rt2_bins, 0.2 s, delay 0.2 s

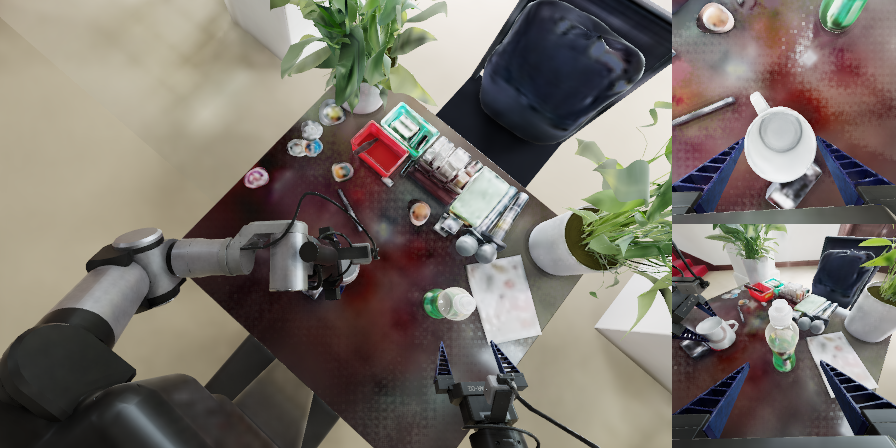R 387 -228 190, 64 58 -50, 67 -74 0, 103. L 355 87 76, 28 -27 -92, -69 -72 0, 102. Camera 278 38 932, 17 14 -97, 65 -76 0

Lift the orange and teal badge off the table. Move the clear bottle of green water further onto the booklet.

0 128 128 128 128 128 128 0 127 142 147 127 126 135 0
